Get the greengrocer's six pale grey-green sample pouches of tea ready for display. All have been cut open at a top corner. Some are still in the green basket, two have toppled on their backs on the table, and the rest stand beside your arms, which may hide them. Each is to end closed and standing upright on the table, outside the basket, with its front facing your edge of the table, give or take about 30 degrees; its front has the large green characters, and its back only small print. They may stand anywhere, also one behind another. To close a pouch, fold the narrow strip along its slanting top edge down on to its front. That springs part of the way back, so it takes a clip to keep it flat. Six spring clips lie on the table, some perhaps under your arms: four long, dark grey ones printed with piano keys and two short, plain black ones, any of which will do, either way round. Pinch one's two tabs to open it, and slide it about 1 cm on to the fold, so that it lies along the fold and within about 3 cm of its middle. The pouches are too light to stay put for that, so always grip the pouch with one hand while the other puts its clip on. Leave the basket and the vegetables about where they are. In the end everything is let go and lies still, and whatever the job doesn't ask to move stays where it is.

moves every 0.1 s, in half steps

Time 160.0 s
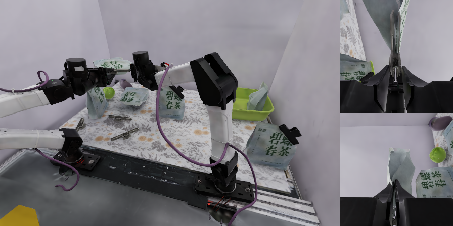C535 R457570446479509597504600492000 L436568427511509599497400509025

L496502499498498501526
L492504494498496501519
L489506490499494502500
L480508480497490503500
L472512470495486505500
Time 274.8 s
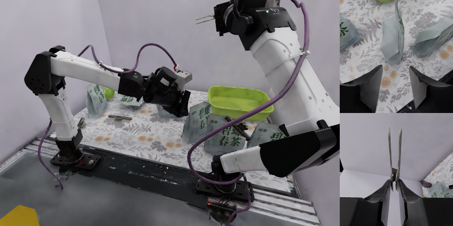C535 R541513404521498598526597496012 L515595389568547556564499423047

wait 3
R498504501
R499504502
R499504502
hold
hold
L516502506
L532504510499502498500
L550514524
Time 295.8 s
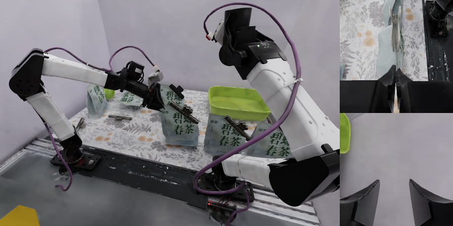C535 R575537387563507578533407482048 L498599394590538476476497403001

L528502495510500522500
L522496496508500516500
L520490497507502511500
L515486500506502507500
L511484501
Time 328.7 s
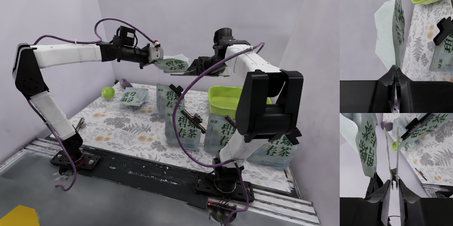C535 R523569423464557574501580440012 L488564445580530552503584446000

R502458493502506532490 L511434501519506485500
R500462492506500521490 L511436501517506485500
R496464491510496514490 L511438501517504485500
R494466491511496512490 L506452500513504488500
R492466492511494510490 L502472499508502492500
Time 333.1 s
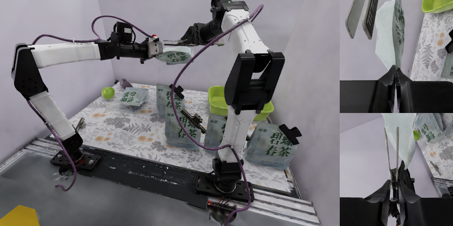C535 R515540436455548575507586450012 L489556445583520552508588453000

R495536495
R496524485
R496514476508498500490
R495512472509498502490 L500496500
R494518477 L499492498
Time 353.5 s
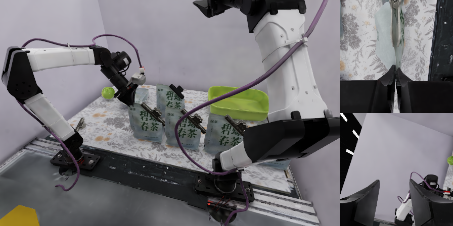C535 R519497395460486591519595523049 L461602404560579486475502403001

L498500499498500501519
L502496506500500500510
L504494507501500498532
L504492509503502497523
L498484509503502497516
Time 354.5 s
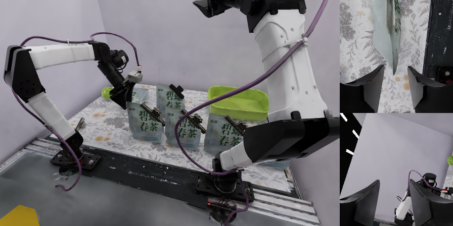C535 R519497395460486591519595523049 L456600404555582483475496403042

L436438533502482499500
L409442557501460504500
L385476580501430510500
L371508592502410516500
L361540578499398521500
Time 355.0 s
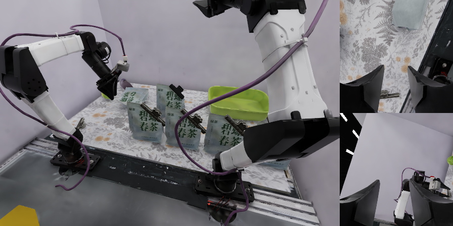C535 R519497395460486591519595523049 L436595416553585499510493401042

L354556565497392521500
L352558551497390521500
L352554543501388520500
L352554528501388520500
L353554516503388520500
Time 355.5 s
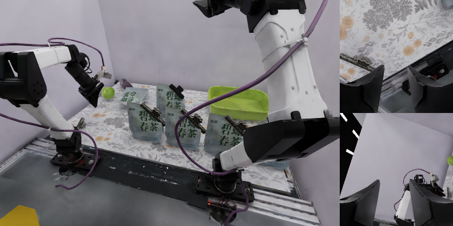C535 R519497395460486591519595523049 L408609420532593519571490430042

L355554505504386522500
L357556498506386521500
L361562491508388523500
L363568489510390522500
L390576498511412520500
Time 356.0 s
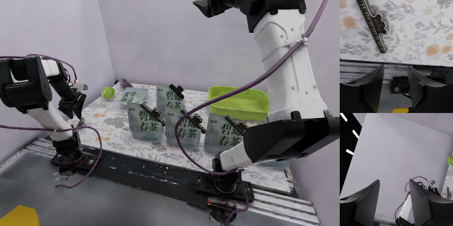C535 R519497395460486591519595523049 L386622414509596525599495485042

L414580510513436517500
L448568524514464513500
L468558527511482510500
L478534526510490508500
L483520521510494506500
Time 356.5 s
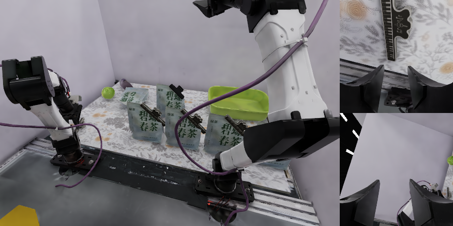C535 R519497395460486591519595523049 L380636411500597523600498509042

L484508519510494508500
L484502519510494508500
L484500519508494506500
L484496519508494506500
L486496516508494506500
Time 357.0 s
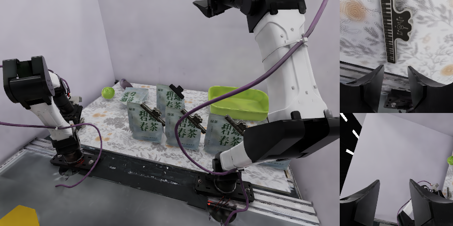C535 R519497395460486591519595523049 L379638411500597523600498509042

L484494519510494508500
L486494516508496506500
L489496513507496504500
L493496506505498503500
L495496503
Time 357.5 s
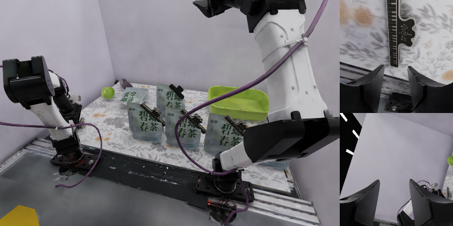C535 R519497395460486591519595523049 L378637413497596527599500511042

hold
hold
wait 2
L501508498
L500514500
L500514500
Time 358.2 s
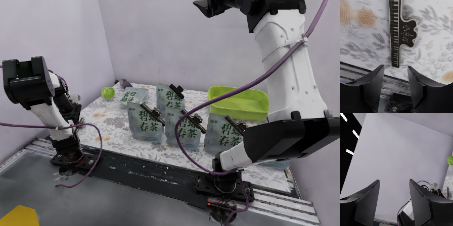C535 R519497395460486591519595523049 L377637414496596528599501512042

L500520500
L500522500
L500522500
L501522498
L500520500
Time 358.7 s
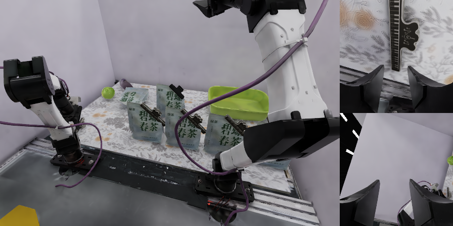C535 R519497395460486591519595523049 L377640414496596528599501512042

L502522499
L500522500
L500522500
L502522499
L502522499
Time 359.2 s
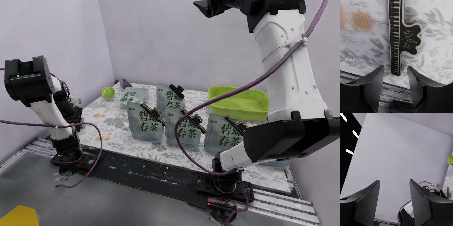C535 R519497395460486591519595523049 L377643414496596528599501512042

L501522498
L502520499
L502520499
L500520500
L500500500500500500500
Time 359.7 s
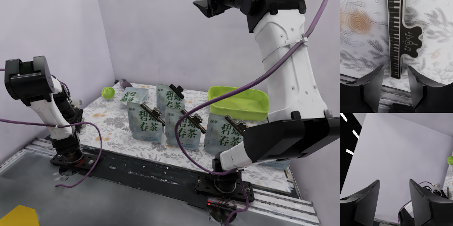C535 R519497395460486591519595523049 L377645414496596528599501512042

hold
L500498500
hold
L500498500500500500460
L500500500500500500460
L500498500500500500471
L500500500500500500482
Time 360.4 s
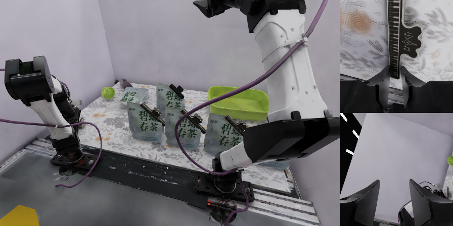C535 R519497395460486591519595523049 L377645414496596528599501512019

L500500500500500500482
L500500500500500500482
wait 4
L504494491495500497490
L509488481493500496490
R492496519509498494508 L506462490496500499490
R485492537517496487508 L501436502499500502490
R469510578523492477506 L504406571521514515490
R457524611527490470500 L513388635540528527490
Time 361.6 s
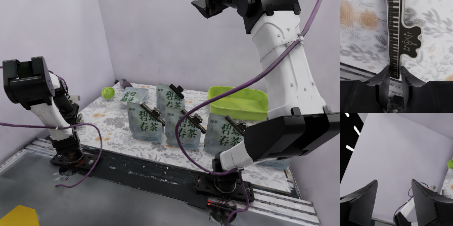C535 R517497400457482589524592530056 L377636417493595531599504510019

R443554639522488467500 L548392667551540528490
R439568644522486465500 L571398676557542527490
R436576626524486467500 L591400666559538520490
R437572606531486467500 L606396658560536515490
R436566585537484468500 L623390646560534509490
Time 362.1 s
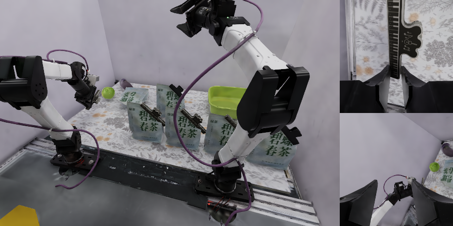C535 R506518429448489585538586535056 L394620443496581559597517483019

R433570582537484468500 L634384634561534505490
R432588580535484468500 L646378615562532498490
R431602576533482469500 L653374601562530492490
R432610563534482470500 L660368582560530486490
R432610555536482470500 L665364570559528482490
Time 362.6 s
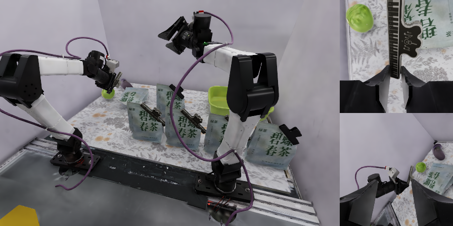C535 R493541445438491578549573548056 L422603458514560579591524466019

R433616543536482472500 L670360550557528479490
R432620534534482472500 L672358533554528476490
R437614529525484477500 L655368517547526473490
R441602526518486481500 L636380506541522475490
R449562526512490489500 L602402502531516477490
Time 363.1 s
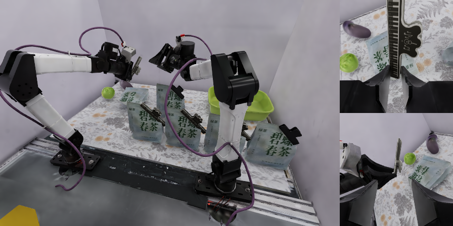C535 R480567452429495571554561558056 L450587459536539585585524453019

R457530524507494494500 L581420501526512481490
R470502518506496498500 L555436506519508485490
R477480514508496500500 L541446508517504487490
R488468509511498501500 L531452508513502488490
R494474508509498502500 L527456509514502490490
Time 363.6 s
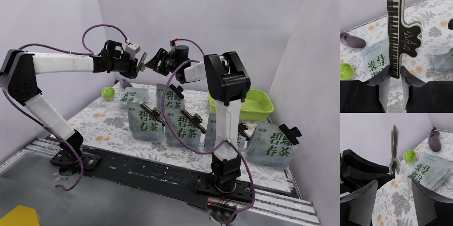C535 R476571454427497569554559560056 L456583458540534585584524451019

R495482505 L523458510512502491490
R495484505 L521458511512502491490
R495484505 L523458510512502491490
R495482505 L523458510512502491490
R497484503 L519462509512502491490
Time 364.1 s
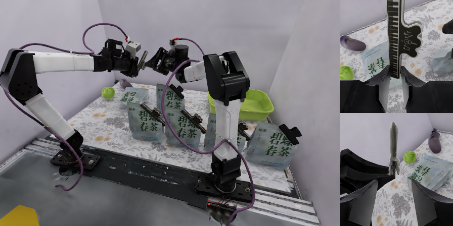C535 R475570455427495568554559561056 L458580458542531585584523451019

R498490501 L512474507509500494490
R498496499 L505488503505500497490
L502496501
hold
hold
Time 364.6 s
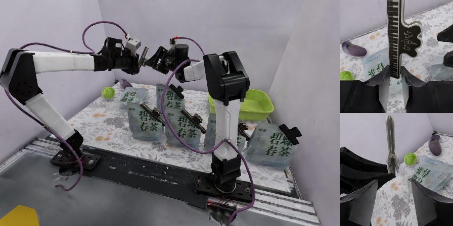C535 R475569455427494568553558562056 L459577459543527586584523451019

L499504498
L499504498
L498504499
L498504499
L499504498
L499504498
L498504499
L499504498
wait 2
L498504499
hold
L498504499
R500498500 L503504495
L506506492498500501490
R502496501499502502500 L515506486496502499490
L520508482
R502498499 L524510479496502499490
L524508479496502499490
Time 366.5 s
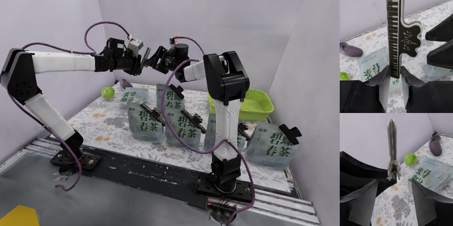C535 R475569455427494568553558562056 L463577456545527585583522449019

R500498500497500503492 L518508483496502499490
R500496500497500503492 L514510484496502501490
R502496499497500503494 L508508490
L506508492
L501508496
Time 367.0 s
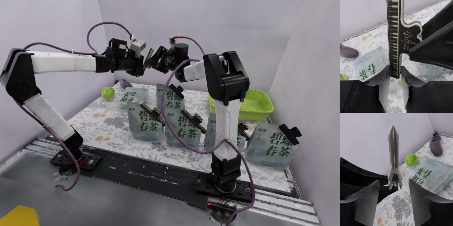C535 R475568455427493568553558562048 L466578454547527584582522447019

L499508498
L498508499
L498506499
L498506499
L499508498
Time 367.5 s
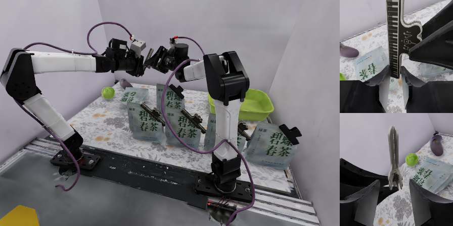C535 R475568455427493568552559562048 L466578454546528584582522448019

L499506498
L499504498
hold
hold
hold
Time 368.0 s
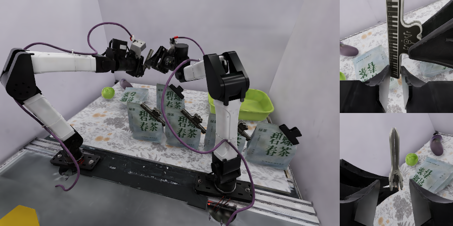C535 R475568455427494568552559561048 L466578453546529584582522448019

hold
hold
hold
hold
R500498500501502502460
R500498500501500502460
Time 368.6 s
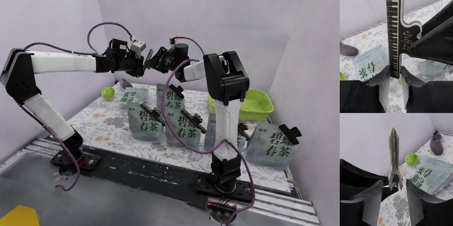C535 R475569455427494569553559561027 L466578453546529584583522448020

R500498500501500502463
R499494498502500501485 L502500501500502500480
R497494497502498501489 L502500499500502500483
R499494498502500501489 L502500499499504498483
R499494498502500501489 L502500501500502500483
R499494498 L500500500500502500519
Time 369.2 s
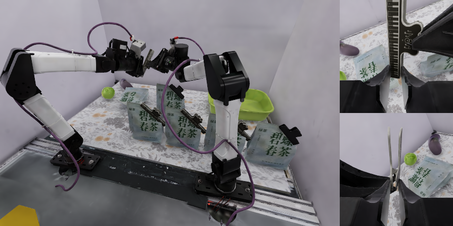C535 R475569455428495569553560560012 L466578454545529585583522448018

R499494498 L502500499500502500519
R499494498 L499502496498502501518
L494504493
L483500475497500503500
L472496458
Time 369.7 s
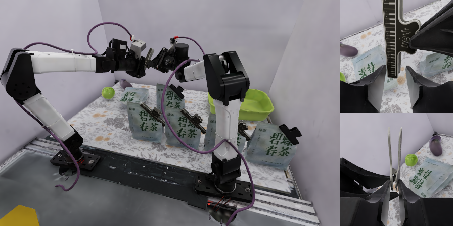C535 R475568455428493569553559561012 L466578453546529584582522447036

L463490446
L460488440
L466502449498498507500
L471520460495500514500
R526514487502506491490 L450550468498504540536
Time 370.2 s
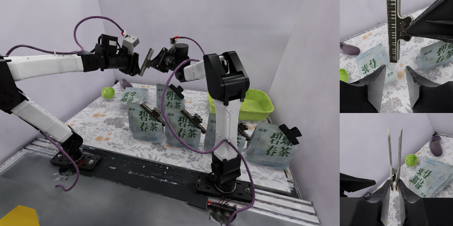C535 R475568455428493569553559561012 L462571444549526583581521446036

R552528478502512485490 L427570467500510564536
R580512452516536450490 L400588464505522596527
R597478437533556419490 L383596465508532618500
R609438420545566395490 L409610493504542625500
R610424407548566382490 L445626519498552627500
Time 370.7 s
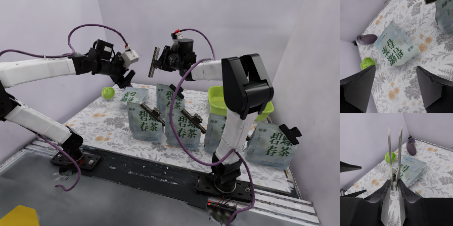C535 R485565445440501580574537556012 L449581439542543580558555440071

R614466406533562373490 L491652544489560623500
R623512418517564367490 L516666560482566619500
R620546437503560363490 L521650557480562598500
R612552446496556360490 L519620549481556577500
R596550454491548362490 L510574537488542551500
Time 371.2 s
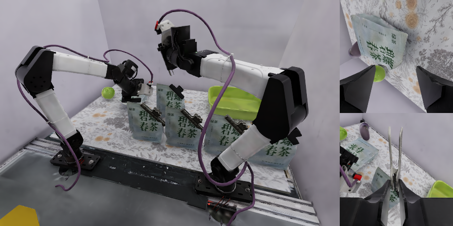C535 R499556424471514595587463532012 L451614449526578557488561422071

R582548460489544362490 L505554528491532536500
R560546468486538361490 L498536515492520525500
R541550475484536360490 L494524508494512516500
R517550479484530360490 L491510504496506509500
R506542476486526361490 L490504503498504507500
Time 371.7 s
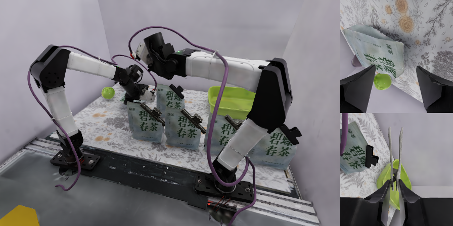C535 R501564418500529596542413526012 L453621451523583551473556422071

R499522473491520378490 L488502501498502507500
R495504474495516396490 L488502501498502507500
R497494480500514419490 L488502501497500505500
R498492484500512438490 L488502501497500505500
R501496489501510456490 L490502501
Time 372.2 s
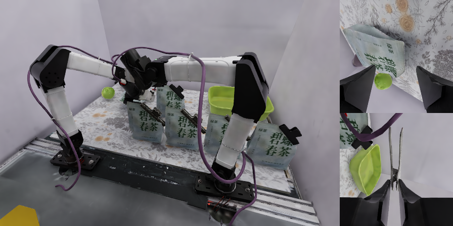C535 R497567414514527595500404528012 L453620452522583551473556422071

R502498493500508469490 L491504498
R507498496500508475490 L495504497
R510498497501508479490 L497504497
R510500499499508480490
R508500500499508482490
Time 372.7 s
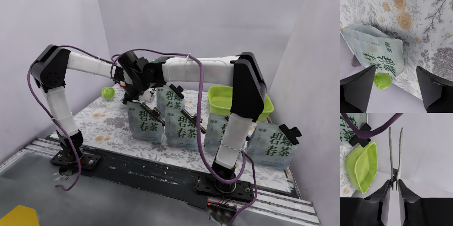C535 R496567413516526595494404527012 L452621452521584550471554421071

R508500500499508482490
R506500500500508484490
R506500498499506488490
R506498498500504494490
R503498497
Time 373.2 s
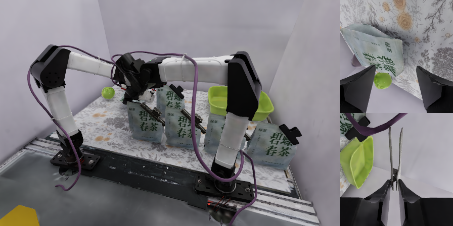C535 R497567413522525594487405528012 L452621452521584550471554421071

hold
hold
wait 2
L508498514509500496500
L516496529520500491500
L519502534528500489500
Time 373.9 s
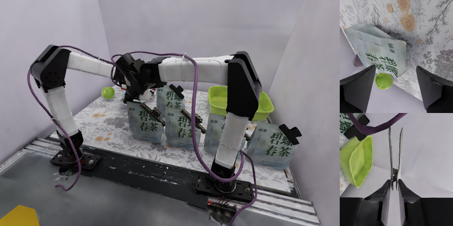C535 R497567413522524594487405528012 L453621453523582553473558423071

L517514535532500487500
L511520528530500490500
L512518524530500490500
L516526529525500491500
L518534537519500495500
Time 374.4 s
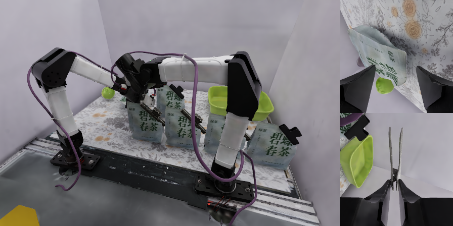C535 R497567413522524594487405528012 L453626456526575561476567429071

L519536541512500497500
L515536535506500500500
L508520529
L507504527508500498500
L509488525509500496500
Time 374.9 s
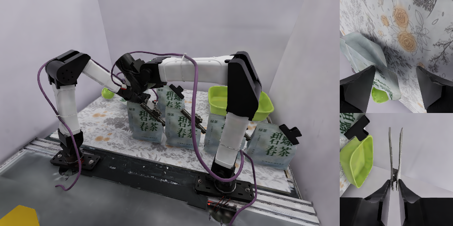C535 R497567413522524594488405528012 L455636459525576561474566429071

L510484522509500496500
L509482520509500496500
L509482518509500496500
L509482518507500496500
L509482518507500496500
